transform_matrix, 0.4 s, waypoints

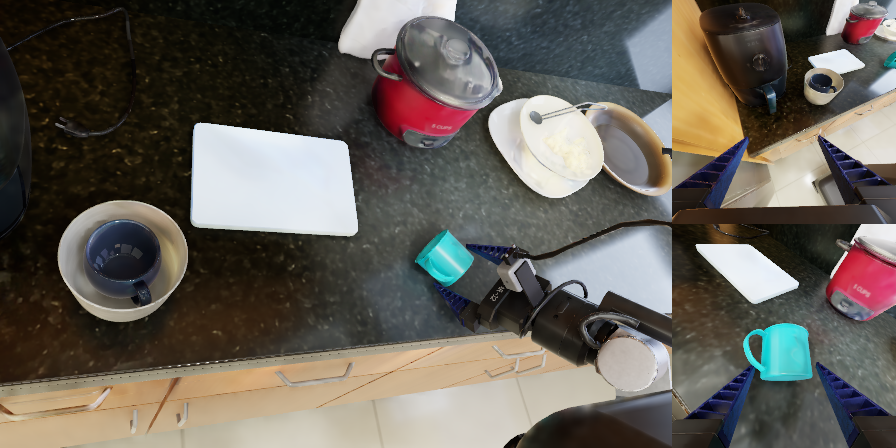R 400 -331 40, 73 41 -54, 62 -73 27, 89. L 246 410 201, 75 -33 -58, -40 -92 1, 103. Camera 150 193 701, 41 -40 -82, -18 -91 36
right matrix: 0.287 0.621 0.729 0.400 0.538 -0.735 0.414 -0.331 0.793 0.273 -0.545 0.040; gripper: 0.089
left matrix: 0.533 -0.395 0.748 0.246 -0.220 -0.919 -0.328 0.410 0.817 0.010 -0.576 0.201; gripper: 0.103

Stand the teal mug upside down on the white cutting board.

right matrix: 0.288 0.628 0.723 0.406 0.548 -0.727 0.414 -0.328 0.785 0.277 -0.554 0.036; gripper: 0.062
